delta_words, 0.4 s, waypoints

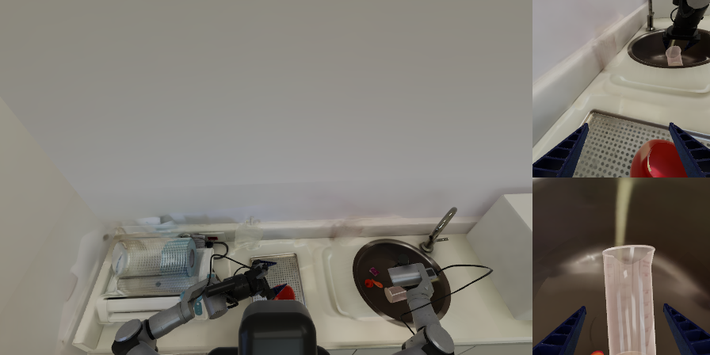R 593 1239 506, 45 86 24, 23 15 -96, 84. L 17 1049 483, 85 31 43, 42 12 -90, 89. Camera 1191, -2 72 69, 100 3 0

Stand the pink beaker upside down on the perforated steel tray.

R right 5 down 6 near 2 tipright 1 open 1 L right 1 up 5 away 1 tipaway 1 tipright 2 close 1
